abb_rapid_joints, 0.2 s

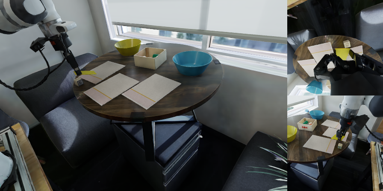R joints 35 -13 -18 -147 -19 137 44, 430 108 81, 8 -12 -99, 23 97 -10, 59. Camera 232 -584 382, 51 62 -60, 71 -69 -11
MoveAbsJ [35.2,-12.6,-18.1,-147.2,-18.9,137.2,43.6], vmax, fine, tool0;
g_MoveTo 58.9;

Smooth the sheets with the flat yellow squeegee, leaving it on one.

MoveAbsJ [30.8,-14.8,-14.1,-150.2,-26.7,138.3,63.6], vmax, fine, tool0;
g_MoveTo 18.7;
